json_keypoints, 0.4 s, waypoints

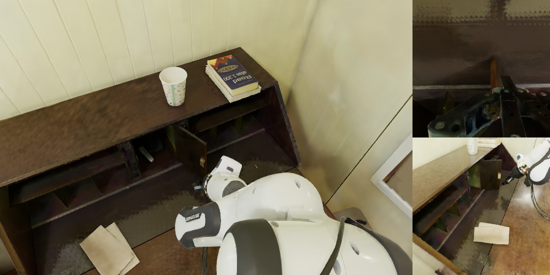R 580 -218 71, 62 -8 -78, 8 100 -4, 0. Camera 148 -2 897, 57 -28 -77, -44 -90 0
{"arm": {"points": [505.2, -208.0, 164.8, 578.9, -228.3, 71.7, 580.6, -207.9, 70.9]}}

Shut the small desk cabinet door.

{"arm": {"points": [522.1, -260.8, 192.6, 591.5, -293.7, 99.8, 597.6, -274.2, 99.8]}}
